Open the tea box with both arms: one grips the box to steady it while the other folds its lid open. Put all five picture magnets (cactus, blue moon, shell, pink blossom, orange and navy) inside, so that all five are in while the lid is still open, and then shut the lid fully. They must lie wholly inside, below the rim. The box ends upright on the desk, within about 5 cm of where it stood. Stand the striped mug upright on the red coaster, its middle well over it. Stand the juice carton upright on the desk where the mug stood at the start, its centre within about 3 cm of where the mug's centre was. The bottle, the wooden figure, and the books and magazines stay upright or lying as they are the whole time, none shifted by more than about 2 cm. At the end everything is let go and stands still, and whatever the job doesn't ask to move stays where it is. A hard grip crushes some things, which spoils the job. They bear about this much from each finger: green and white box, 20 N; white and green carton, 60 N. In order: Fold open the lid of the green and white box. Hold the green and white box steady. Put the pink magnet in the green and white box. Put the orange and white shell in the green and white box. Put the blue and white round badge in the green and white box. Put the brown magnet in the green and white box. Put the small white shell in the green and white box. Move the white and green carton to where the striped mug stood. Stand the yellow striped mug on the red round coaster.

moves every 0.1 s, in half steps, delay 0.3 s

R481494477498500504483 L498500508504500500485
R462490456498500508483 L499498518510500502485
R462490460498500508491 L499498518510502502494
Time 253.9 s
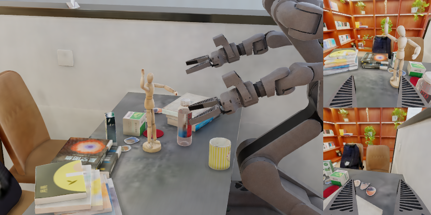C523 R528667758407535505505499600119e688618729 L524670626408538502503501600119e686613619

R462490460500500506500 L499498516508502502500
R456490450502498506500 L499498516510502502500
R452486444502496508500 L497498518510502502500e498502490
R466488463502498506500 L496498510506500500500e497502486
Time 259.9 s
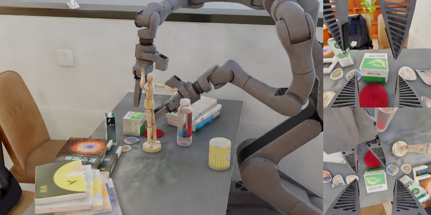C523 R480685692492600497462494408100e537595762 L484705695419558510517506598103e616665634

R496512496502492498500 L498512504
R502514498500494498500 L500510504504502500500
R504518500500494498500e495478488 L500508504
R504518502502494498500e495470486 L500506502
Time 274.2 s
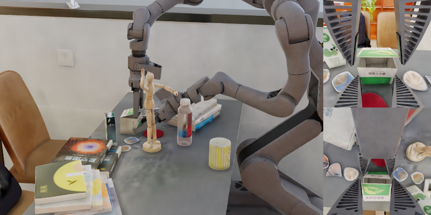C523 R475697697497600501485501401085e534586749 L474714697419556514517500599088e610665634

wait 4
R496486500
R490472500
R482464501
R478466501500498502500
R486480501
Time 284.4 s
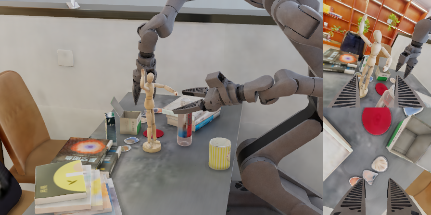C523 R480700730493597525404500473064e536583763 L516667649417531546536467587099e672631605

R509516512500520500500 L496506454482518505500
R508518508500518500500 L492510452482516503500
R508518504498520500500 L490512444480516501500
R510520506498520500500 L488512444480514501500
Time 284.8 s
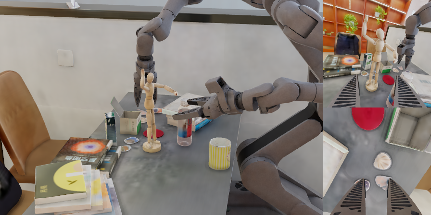C523 R482704735499596526400501493064e536587761 L517669636425535556553482583099e666626592

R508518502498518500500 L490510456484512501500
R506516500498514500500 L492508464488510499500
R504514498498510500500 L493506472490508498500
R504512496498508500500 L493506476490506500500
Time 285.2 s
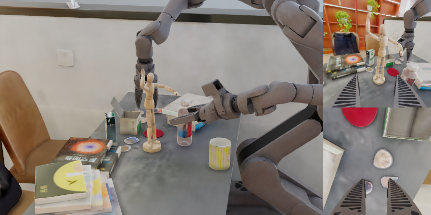C523 R484708737502596526400500506064e536591761 L516671626430542558561492579099e660624583

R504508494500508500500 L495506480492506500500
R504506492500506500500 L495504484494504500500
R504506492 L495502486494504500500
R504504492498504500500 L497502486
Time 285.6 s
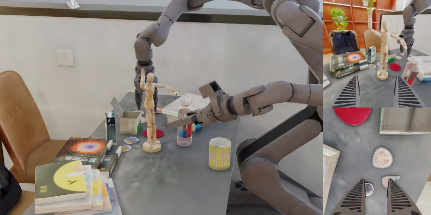C523 R484710738503596526401499513064e536594760 L515673621434546559565496576099e656622579

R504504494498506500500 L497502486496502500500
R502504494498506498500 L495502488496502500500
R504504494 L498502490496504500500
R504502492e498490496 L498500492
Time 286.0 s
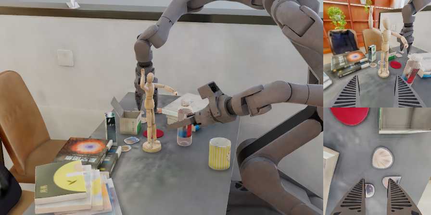C523 R484712738503596527401499515064e536596759 L515674618435548559566498575099e654621577

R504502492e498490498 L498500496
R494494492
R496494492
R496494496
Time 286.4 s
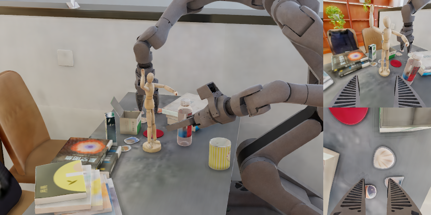C523 R485713738505596527402500517064e536596759 L514674617436549559568499574099e653620576

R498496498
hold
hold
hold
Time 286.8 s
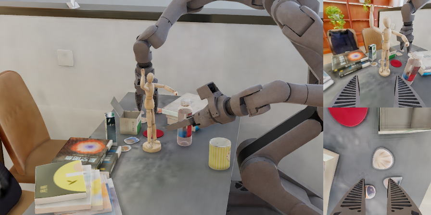C523 R485712738504596526401500517064e536596758 L514674617436549559568499574099e653620576

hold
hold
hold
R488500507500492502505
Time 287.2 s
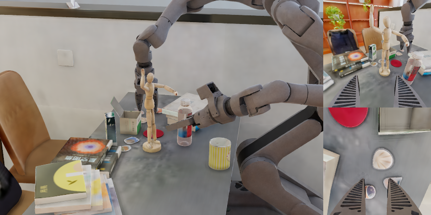C523 R485712737504597526402500517064e536595758 L514674616436549559568500574099e653620576

R478500511500482502505
R467500517500476502500
R467498517500474500500
R469498517500476500500
R473496515500480500500
R479496513500484500500
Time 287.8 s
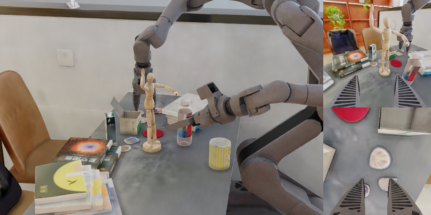C523 R480713739501597526400499504068e536594760 L514674616436549559568500574099e653620576

R486498509500492500500
R488498509500494500500
R488498511500492500500
R488498511502490500500
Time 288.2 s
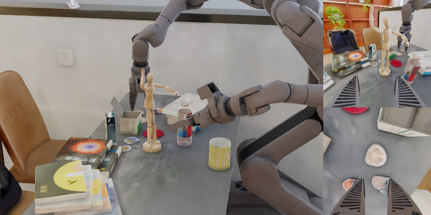C523 R476712741497597525400500491068e537592762 L514674617436549559568500574099e653620576

R488498511502490500500
R488500509500492500500
R488498509500492500500
R492498510
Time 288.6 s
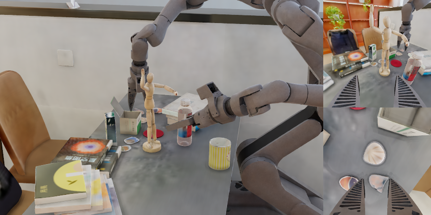C523 R474712742496597525401500486068e537592763 L514674617436549559568500574099e653620576

R496498506
R496498506
R496498506
R498500506
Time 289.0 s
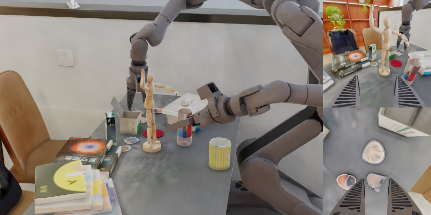C523 R473713743495597524402500481068e537591764 L514674617436549559568500574099e653620576

R500500504
hold
hold
R500508504
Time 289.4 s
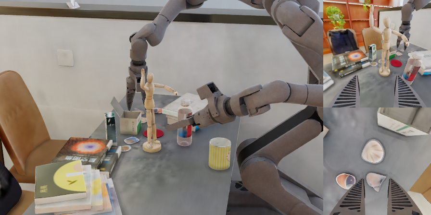C523 R472712743495597525402500481068e537592764 L514674617436549559568500574099e653620576

R500516504
R502514502
R502514498500496500500
R500514498
R502518498
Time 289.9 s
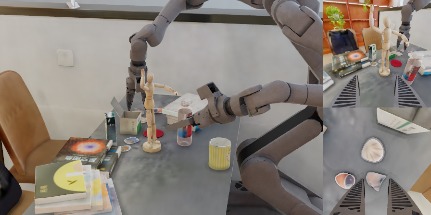C523 R472713744495597525402500482068e537592764 L514674617436549559568500574099e653620576

R502514498
R502512498
R500514498
R500514498
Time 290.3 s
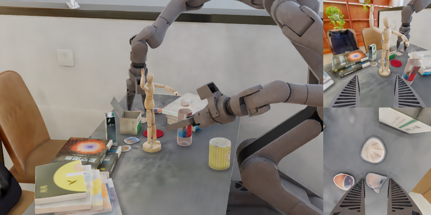C523 R472715744495597525402500480068e537593764 L514674617436549559568500574099e653620576

R500512498500498500500
R500508496
R500504496
R500504496
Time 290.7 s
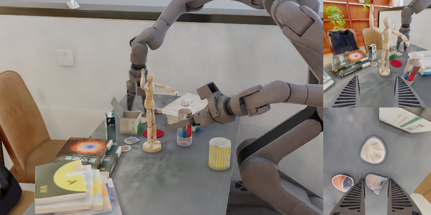C523 R472717744495597525402500480068e537595763 L514674617436549559568500574099e653620576

R500504498
R500504498
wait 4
R500500500500500500482
R500500500500500500482
R500500500500500500491
